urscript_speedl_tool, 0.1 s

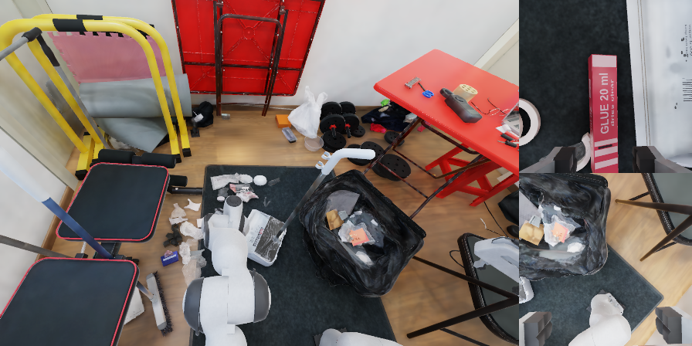R 702 509 96, 0 100 0, 77 0 -64, 78. L -11 1097 422, -3 100 -5, 87 0 -49, 39. Camera 1203, 11 80 59, 99 -13 0

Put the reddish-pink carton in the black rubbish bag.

speedl(in_tool([0.000, 0.000, 0.000, 0.00, 0.00, 0.00]), a=5) # right
rq_move(0) # right
speedl(in_tool([0.016, -0.010, 0.083, 0.00, 0.00, 0.00]), a=5) # left
rq_move(83) # left
